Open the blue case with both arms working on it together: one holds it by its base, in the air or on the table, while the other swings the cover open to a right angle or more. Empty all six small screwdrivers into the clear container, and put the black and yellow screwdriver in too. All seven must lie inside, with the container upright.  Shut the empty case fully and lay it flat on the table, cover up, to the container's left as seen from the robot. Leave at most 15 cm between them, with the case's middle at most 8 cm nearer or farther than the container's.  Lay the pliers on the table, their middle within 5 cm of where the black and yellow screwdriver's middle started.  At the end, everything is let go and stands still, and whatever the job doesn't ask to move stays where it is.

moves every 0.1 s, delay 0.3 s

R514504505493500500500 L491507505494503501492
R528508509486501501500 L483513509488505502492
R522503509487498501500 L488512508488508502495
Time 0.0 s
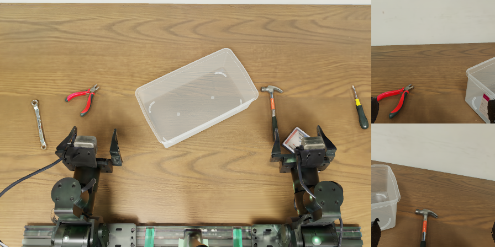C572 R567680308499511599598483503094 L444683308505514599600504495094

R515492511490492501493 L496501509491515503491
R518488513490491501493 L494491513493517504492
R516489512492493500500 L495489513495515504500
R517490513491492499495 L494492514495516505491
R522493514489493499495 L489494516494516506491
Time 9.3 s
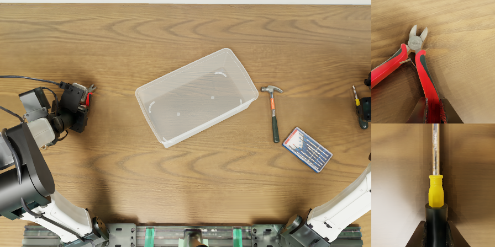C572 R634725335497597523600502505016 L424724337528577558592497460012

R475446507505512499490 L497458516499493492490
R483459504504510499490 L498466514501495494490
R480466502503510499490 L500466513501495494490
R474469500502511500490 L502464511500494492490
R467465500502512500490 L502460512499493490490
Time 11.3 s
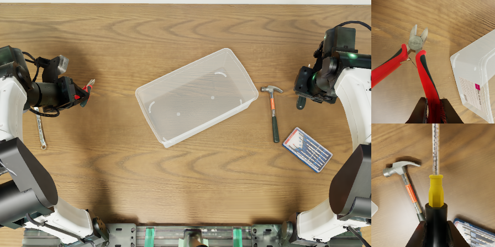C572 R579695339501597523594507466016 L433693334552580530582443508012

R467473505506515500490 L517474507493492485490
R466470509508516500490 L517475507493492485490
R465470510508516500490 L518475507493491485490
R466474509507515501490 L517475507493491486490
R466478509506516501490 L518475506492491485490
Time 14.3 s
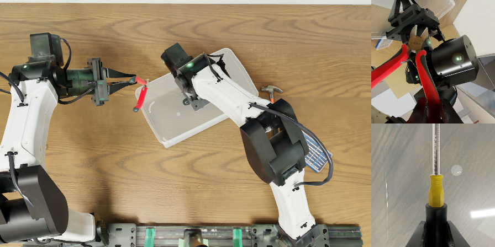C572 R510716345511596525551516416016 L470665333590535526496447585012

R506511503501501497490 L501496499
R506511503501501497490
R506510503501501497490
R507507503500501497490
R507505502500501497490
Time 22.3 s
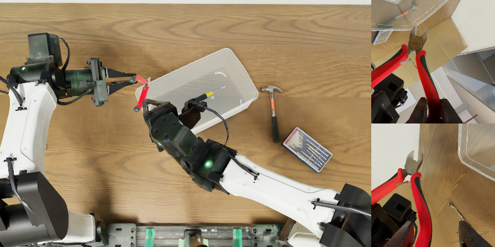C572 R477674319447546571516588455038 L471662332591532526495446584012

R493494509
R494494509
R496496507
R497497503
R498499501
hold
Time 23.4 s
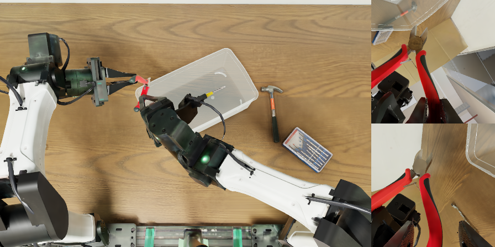C572 R475673322446545571516589456038 L471662332591532526495446584012

R500500500500501500489
R500500500500501500489
R500500500500501500489
L500500500500500500527
L500500500500500500527
L500500500500500500520
R501497501
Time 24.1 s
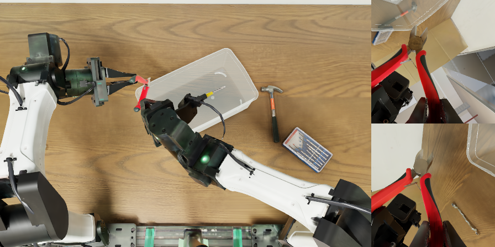C572 R475673322446545571516589457012 L471662332591532526496446584015

R501497501
R501498500
R513494492500499499490 L497499499
R525489484501498497490 L493498498
R532485478502497497490 L490497498
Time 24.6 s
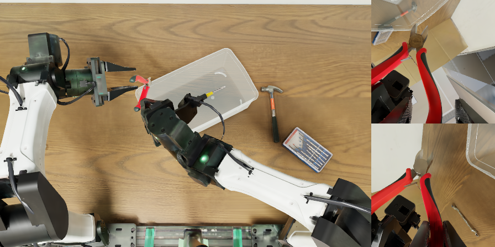C572 R475673322447545572516589457012 L471662332591532526496446584038

R539487481504494495490 L485497499505499502500
R544497487504493491490 L480497499507498504500
R542507492503492489490 L479498499507498505500
R541510493503490489490 L489500499511498509500
R540511493503488488490 L497503499514497513500
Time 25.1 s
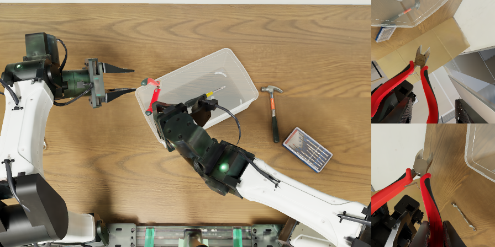C572 R484667318447545572518589458012 L470660330591533525497446584038

R537512493503488489490 L501506496511496513500
R535511493503487489490 L507514493504495513507
R536513493503486488490 L511521496502495513507
R533514493502487489490 L510523497501494513500
R532513494503486489490 L509523498501492513505
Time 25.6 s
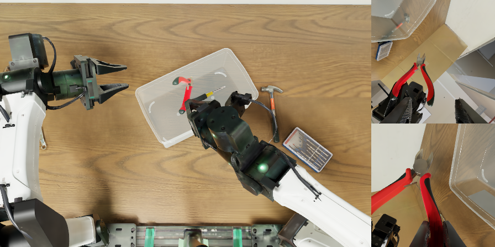C572 R502667319450548572530588462012 L467655329586537535502429570040

R533514494503485489490 L509523499503492514505
R531515493503486490490 L507523500502492513500
R530514492503485490490 L506524501502491514500
R531514492502484490490 L506524502504491515500
R528513493503484490490 L506524502504491514500
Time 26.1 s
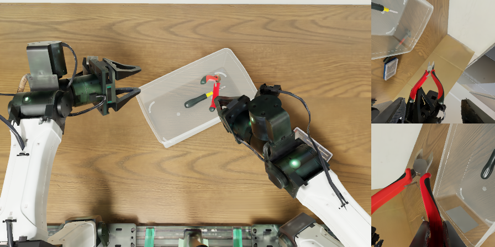C572 R520668322452553570543584467012 L475656328579544542513420559049

R527511493504483491490 L504523503505490515508
R527509493505483491490 L504524504506490516508
R525508494505484492490 L503523504505490515500
R524505495505483492490 L502523505506490515500
R526505497505483492490 L502523505507489516500
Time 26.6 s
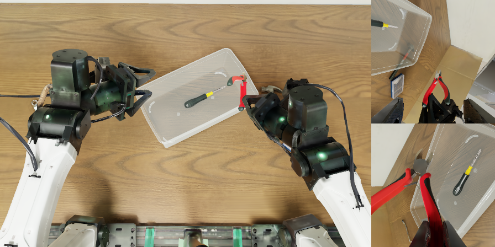C572 R537672324454558567555578470012 L481658327570549552523416549054

R524501500506483492490 L501523505507490516500
R524497502508483492490 L500523505508489516508
R526497503509483492490 L500522506509489517508
R524497503509484493490 L499522505509490517500
R525498503509483493490 L499521506510490518500
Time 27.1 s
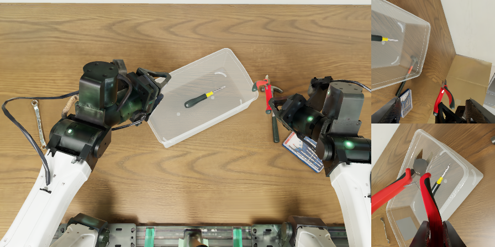C572 R553676324456564563566571475012 L488659326561551561534414538058

R527498504509483492490 L499521506511489519500
R525497504509484493490 L498521506510490518500
R526497505510484492490 L497522507510489519508
R528497505510484492490 L498523507510489520508
R526497506510486493490 L498525506509490519500
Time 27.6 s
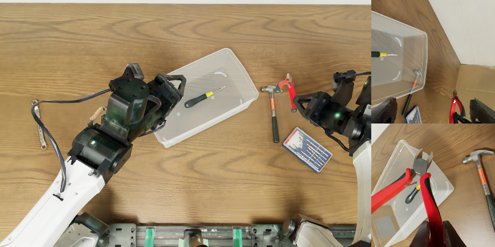C572 R569678326457567560576563483012 L495661326550549571546415526064

R527498506510486493490 L497527507509489520505
R529498506509485493490 L498527507510489521500
R527498506509486494490 L498526506509490520500
R528499507510486493490 L497526505509489521500
R529499507510487493490 L498525505510489521500
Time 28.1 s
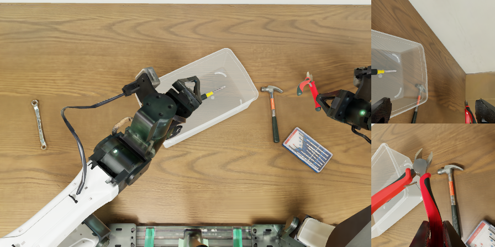C572 R585679328459570558584555493012 L501661326540542581557419514074

R528498507509488494490 L497525504509490521500
R529499507509488494490 L496526504509489522508
R531500508509487493490 L497525504511489522508
R529500508509488494490 L497524503510490521500
R529502507508488494490 L496527502509490523500
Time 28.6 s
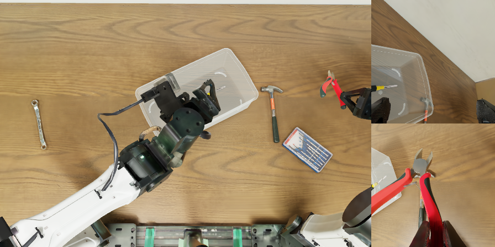C572 R599681330461572557589546503012 L506662326531536588567426506075

R531503507508489493490 L497525501510489523500
R530504507508490494490 L498525501509490522500
R530508506507490494490 L497526500509490524508
R531512506507490493490 L497525501510490524508
R528513506507490494490 L497525500509490524500
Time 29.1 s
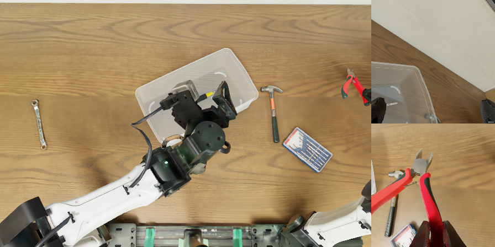C572 R616683333464574557593534515012 L513663327521522595578438498082

R527518505506490494490 L497528499508490526500
R527522505506490493490 L498528498508490526500
R523523504506491494490 L498528498507490525500
R519529503506491494490 L493529499503491522500
R518532504506491493490 L489526499499492518500
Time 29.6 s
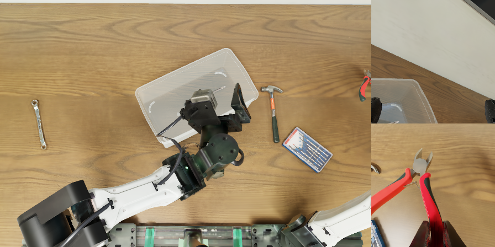C572 R631688335467575558594522525012 L519663327513507599586450493090

R514531504506491494490 L487522499498494513500
R509535502505491494490 L489520499498495509500
R505538501506491494490 L490520499498495508500
R499539498504492496490 L490520499498496507500
R491543494501494501490 L492518499498497506500
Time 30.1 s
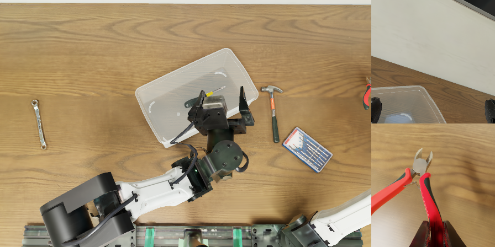C572 R641701337471576558594510534012 L520665327508502600593463494090

R489540493500496504490 L495511500499498504500
R488534493500497506490 L498505500
R488528494501497506490
R488522494501498506490
R488520494501498506490
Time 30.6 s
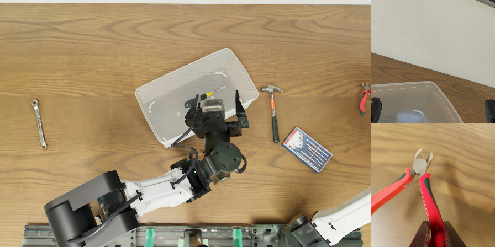C572 R644712338476577559592499540012 L518670327504504600595469497090

R488520494501498506490
R487520494501498506490
R487521493500498507490
R487520493500498507490
R488519494501499506490
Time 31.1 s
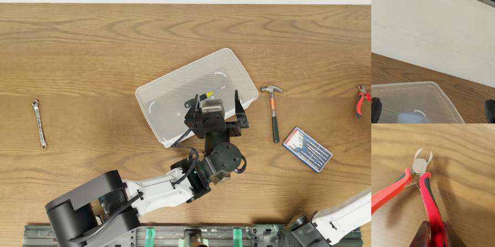C572 R645717338476577559591498541012 L517670327503504600595470498090

R488515494501499506490
R487513493501499507490
R487512494501499507490
R487512494500499507490
R487511494500499507490
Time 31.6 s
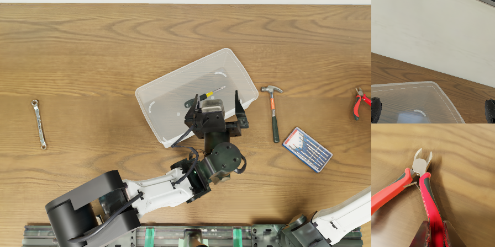C572 R645720338476577559591498541012 L517670327503504600595470498090

R487511494501499507490
R488509495501499506490
R492504498502499504490
R496500501
R497499501
R499499501
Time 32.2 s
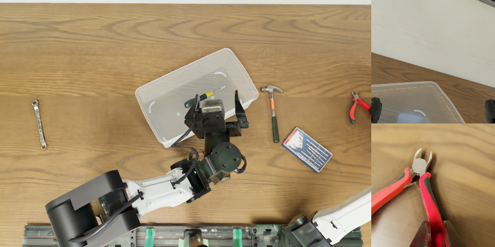C572 R642723336472576558591502541012 L517670327503504600595470498090

hold
hold
hold
R500499500500500500527
R500499500500500500527
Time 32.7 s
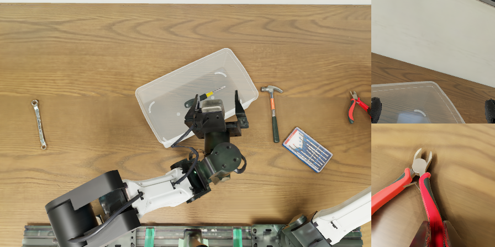C572 R641723337471575559591503541012 L517670327504504600595470498090

R500500500499500500519
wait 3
R502495498
R503490496
R507477493500498499500
R511464490502497498500
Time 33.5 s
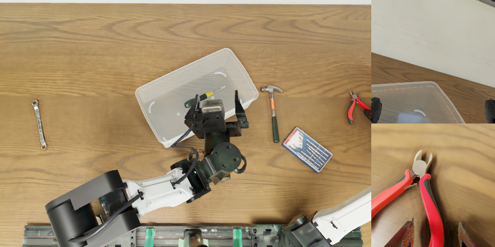C572 R641723337470575559591503542037 L517670327504504600595470498090

R507451481504493496508
R497443473506490496508
R486449474508488495510
R482459480511488492507
R475474482509490494500
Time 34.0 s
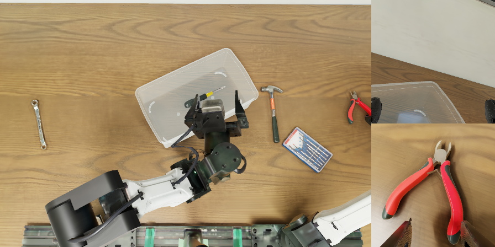C572 R638718329461575553589515544043 L517670327504504600595470498090

R468486479505490498507
R466489477504491500507
R471488479504492499500
R471487479505492498506
R469487478505492498506
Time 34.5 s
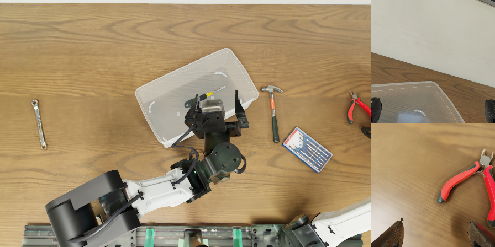C572 R628710319455573552582512556056 L517670327504504600595470498090

R470488479505492498500
R470489479505492498507
R470490479505492499507
R471491479504493499500
R482491487504495498500
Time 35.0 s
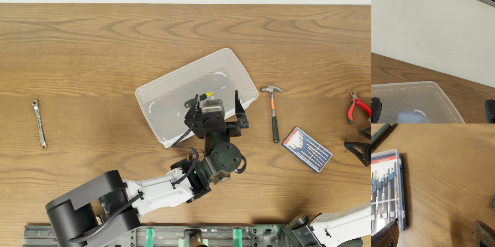C572 R614709310447570548576513564065 L517670327504504600595470498090

R485492489504495498507
R486492489503496498507
R485493488503496498500
R488492490503497498500
R490493492502497498500
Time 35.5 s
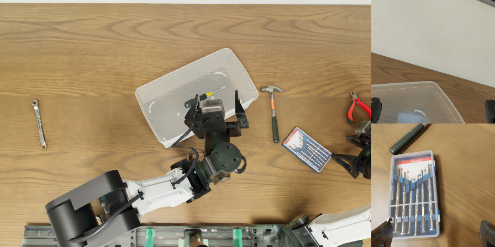C572 R605709303443568545571514570073 L517670327504504600595470498090

R491494493502498498500
R492494493502498498500
R492494493502498498500
R493494493501498498500
R494494494
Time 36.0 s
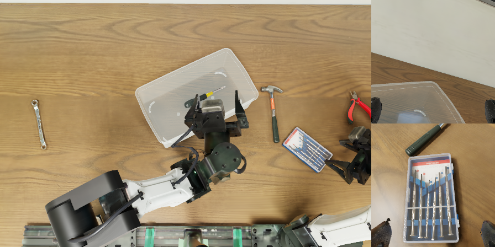C572 R600709300440567544568514572076 L517670327504504600595470498090

R496494495
R498494496
R499495497
R499495497
R499495497
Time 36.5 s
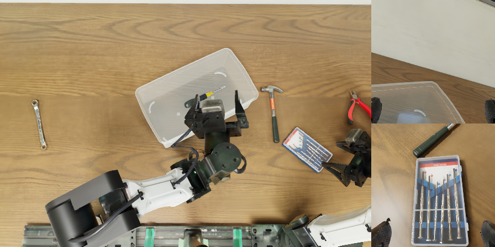C572 R598708298439566543566513574076 L517670327504504600595470498090

R500496498
R500498498
hold
hold
hold
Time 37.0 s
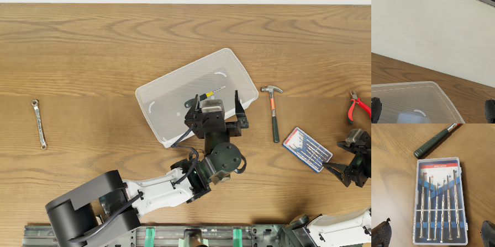C572 R598707298440567544566511574076 L517670327504504600595470498090

hold
hold
R491509508504500499509
R483517515507501498509
R478519518508502499505
R476514519505503503500
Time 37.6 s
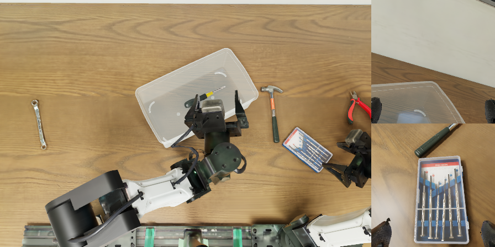C572 R597708298441568543566511574078 L517670327504504600595470498090

R480509518503503505500
R484506516502503505500
R487505514502503505500
R489503511501503505500
R490502510501503505500
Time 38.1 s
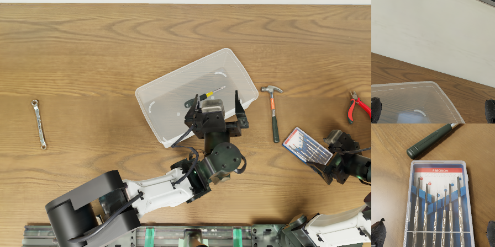C572 R591716303444568548566500576085 L517670327504504600595470498090

R491503509501502504500
R491503509501502504500
R491503509500502504500
R491503509500502505500
R491503508500502505500
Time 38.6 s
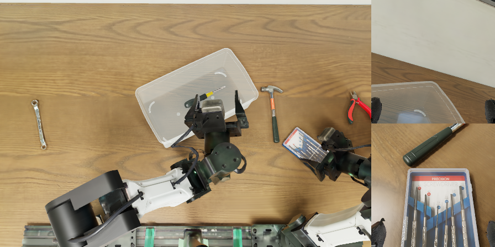C572 R588718305444567549567500575085 L517670327504504600595470498090

R493502507500501505500
R493501505500501505500
R495500505500501504500
R495500504500501504500
R495500504500501504500
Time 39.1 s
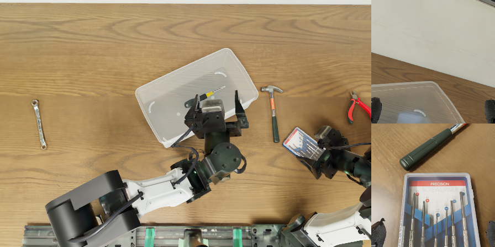C572 R587720307445567550567500574085 L517670327504504600595470498090

R495500504500501504500
R496501503500501503500
R497501502
R498502501
R498502500
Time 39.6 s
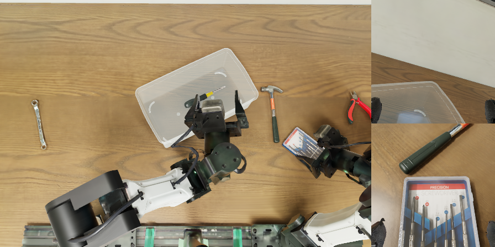C572 R586719307444566550568501574085 L517670327504504600595470498090

hold
hold
hold
hold
R500501500
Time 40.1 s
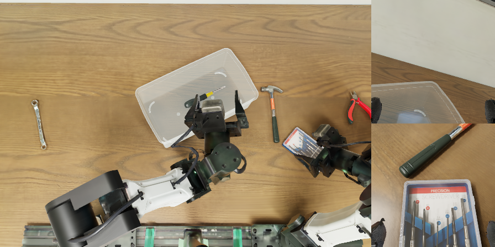C572 R585720308443565551568502573085 L517670327504504600595470498090

R500502500
hold
hold
R500500499500500500475
R501500500500500500475
R501500500500500500488
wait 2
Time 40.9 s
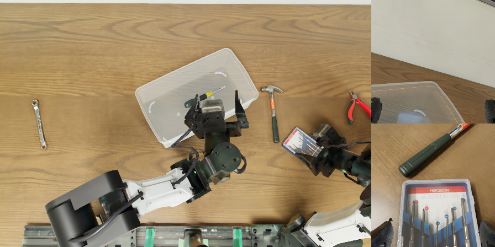C572 R585720308443565551568502573066 L517670327504504600595470498090

hold
R501495502
R501489503
R502475507500502498500
R503462513500505496500
R503445526501510491500
R501436534499516489500
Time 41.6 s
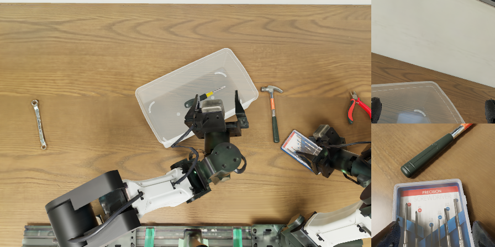C572 R584720307442565550568505573061 L517670327504504600595470498090

R493438541496520490500
R488444546494524491500
R488459544492525493500
R490470539492526494500
R494475537494525494500
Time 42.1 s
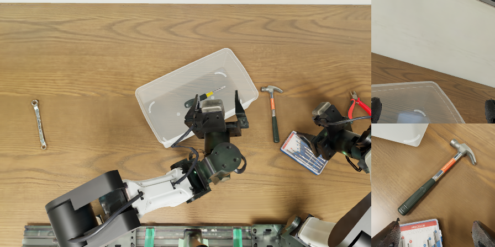C572 R579700318454570555573495568061 L517670327504504600595470498090

R501479527497521494500
R501480530499520493500
R496482533499519492500
R490480540499518492500
R489480540500519492500
